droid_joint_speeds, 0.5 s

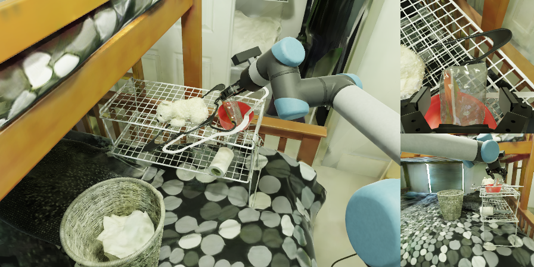R joints -197 -65 70 -134 -74 -19, 823 -43 449, 65 8 -76, 13 -99 0, 74. Camera 144 470 989, 66 -38 -65, -50 -87 0

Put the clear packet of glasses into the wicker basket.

[0.01, 0.08, -0.04, -0.04, 0.00, -0.01, 0.18]
